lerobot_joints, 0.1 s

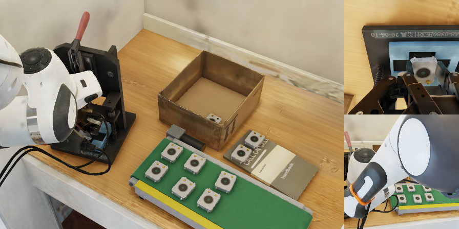R joints 13 30 5 -125 -22 172 21, 586 226 59, 29 10 -95, -32 95 0, 37. Camera 149 -369 899, 54 40 -74, 59 -81 0
{"j1.pos": 13.5, "j2.pos": 29.5, "j3.pos": 5.0, "j4.pos": -125.1, "j5.pos": -22.0, "j6.pos": 171.8, "j7.pos": 21.1, "grip.pos": 43}

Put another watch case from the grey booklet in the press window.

{"j1.pos": 14.1, "j2.pos": 30.3, "j3.pos": 4.4, "j4.pos": -124.7, "j5.pos": -22.2, "j6.pos": 172.1, "j7.pos": 21.8, "grip.pos": 23}
